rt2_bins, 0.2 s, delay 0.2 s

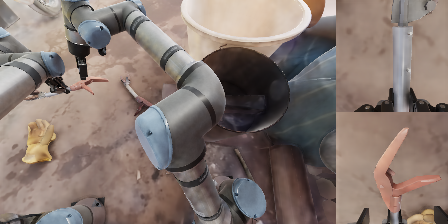R 587 293 233, -10 34 -93, -96 -29 0, 88. L 564 398 150, 4 -17 -98, 97 25 0, 22. Camera 77 0 752, 45 -12 -88, -15 -99 6

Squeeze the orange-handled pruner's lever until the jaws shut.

0 128 128 128 127 128 128 0 128 128 128 128 128 128 255
